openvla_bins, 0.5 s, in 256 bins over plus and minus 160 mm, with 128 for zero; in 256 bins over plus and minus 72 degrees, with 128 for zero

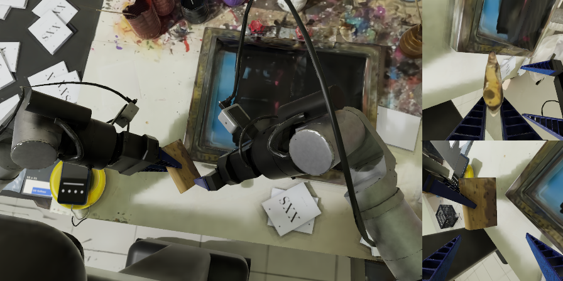R 8 60 714, -62 17 77, 69 -36 63, 103. L -77 56 738, 75 22 62, 66 -35 -67, 21. Camera 875, -7 -20 -98

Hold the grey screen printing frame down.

232 120 139 152 150 149 254 71 88 127 95 119 89 0
